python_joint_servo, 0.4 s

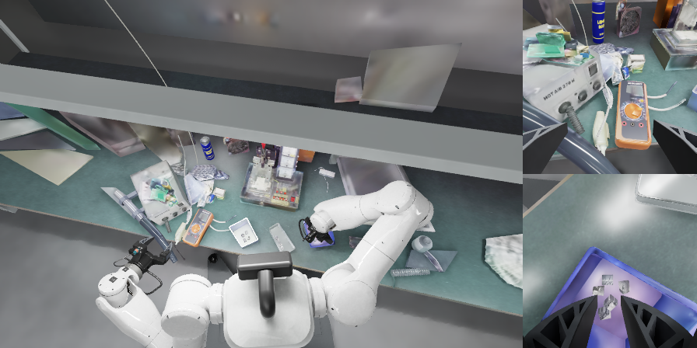R joints 29 -49 -77 -121 19 16 29, 277 -245 91, -1 0 -100, 79 62 -1, 22. L joints 122 -80 -153 -120 3 29 -82, 258 421 212, 76 -29 -58, -35 -94 1, 90. Camera -42 0 1273, 49 -1 -87, -6 -100 -2
right.servo_j([0.513, -0.860, -1.338, -2.111, 0.326, 0.271, 0.507])
right.gripper.move(0.022)
left.servo_j([2.123, -1.396, -2.665, -2.087, 0.044, 0.508, -1.423])
left.gripper.move(0.090)

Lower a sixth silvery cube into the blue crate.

right.servo_j([0.817, -0.763, -1.439, -2.113, 0.305, 0.092, 0.689])
